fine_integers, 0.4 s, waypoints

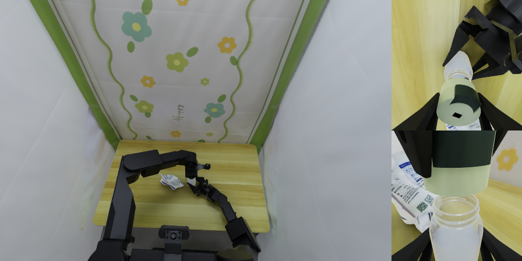R 489 -29 43, 57 81 -8, 82 -58 0, 52. L 490 -30 127, 0 0 -100, -100 -8 0, 45. Camera -43 -70 1219, 62 2 -78, 4 -100 1
48942,-2932,4257,-17201,-8887,-15884,5233,49041,-2962,12738,23010,-21339,37,4450

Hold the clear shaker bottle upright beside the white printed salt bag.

48811,-3085,3971,-17418,-8974,-15753,1187,48855,-2887,11281,23010,-21398,-120,0
